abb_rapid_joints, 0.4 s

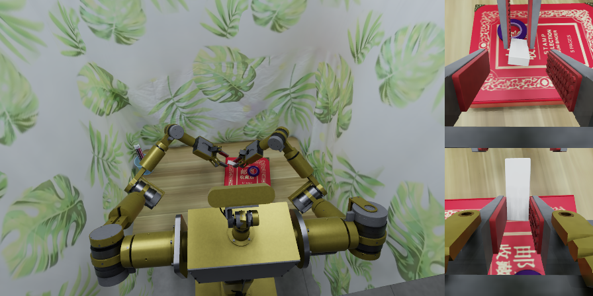R joints 144 -99 55 75 47 -93 151, 496 -49 159, 10 56 -82, 99 -17 0, 21. L joints -137 -93 132 -69 -68 79 56, 507 6 180, -13 -73 -67, -99 17 0, 54. Camera -193 46 1306, 57 -2 -82, -7 -100 -3
T_ROB_R: MoveAbsJ [143.9,-99.3,54.8,75.4,47.1,-93.2,150.7], vmax, fine, tool0;
T_ROB_R: g_MoveTo 20.6;
T_ROB_L: MoveAbsJ [-136.9,-92.8,131.6,-68.6,-68.4,79.3,56.3], vmax, fine, tool0;
T_ROB_L: g_MoveTo 53.6;

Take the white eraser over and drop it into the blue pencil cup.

T_ROB_R: g_MoveTo 14.3;
T_ROB_L: MoveAbsJ [-136.7,-93.3,131.9,-68.0,-68.1,78.8,57.0], vmax, fine, tool0;
T_ROB_L: g_MoveTo 55.4;
